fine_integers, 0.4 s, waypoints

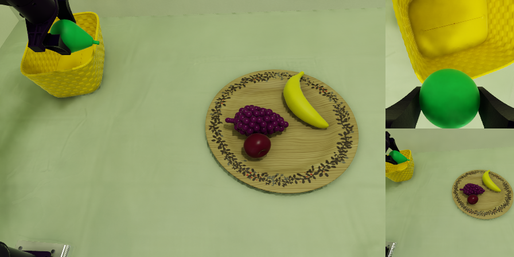R 426 -9 167, 32 -1 -95, 95 -3 32, 62. Camera -31 -333 511, 54 12 -83, 5 -99 -11
42588,-925,16659,20805,20070,3330,6219

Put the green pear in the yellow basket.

46098,6613,17219,19542,20619,4167,2225
